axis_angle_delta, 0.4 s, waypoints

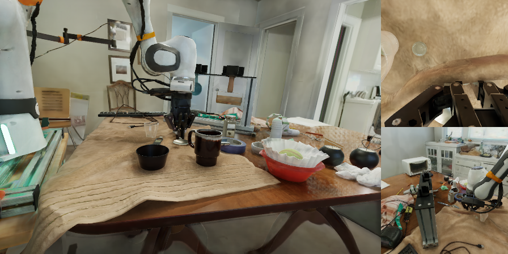R 486 -29 13, 0 0 -100, 97 25 0, 16. Camera 195 -650 210, 46 86 -22, 89 -46 8

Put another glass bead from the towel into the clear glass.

position: -1.1 0.3 5.9; rotation: -0.10 0.08 0.99 0.4; gripper: 0.0
